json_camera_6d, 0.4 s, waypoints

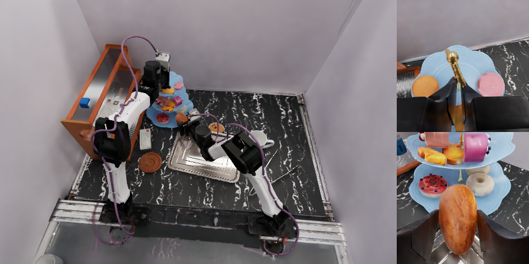R -75 -56 1112, -54 -69 48, 84 -44 31, 53. L -149 -256 1039, 22 -58 79, 97 22 -11, 7. Camera 973, 2 -56 -83
{"right": {"position": [-0.075, -0.056, 1.112], "rotation": [0.004, -0.571, -0.821, 0.844, -0.439, 0.309], "gripper": 0.053}, "left": {"position": [-0.149, -0.256, 1.039], "rotation": [0.109, -0.787, -0.607, 0.970, 0.218, -0.109], "gripper": 0.007}}

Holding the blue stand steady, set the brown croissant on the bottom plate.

{"right": {"position": [-0.108, -0.081, 1.148], "rotation": [-0.009, -0.584, -0.812, 0.843, -0.441, 0.308], "gripper": 0.048}, "left": {"position": [-0.149, -0.256, 1.039], "rotation": [0.107, -0.788, -0.607, 0.970, 0.216, -0.108], "gripper": 0.001}}
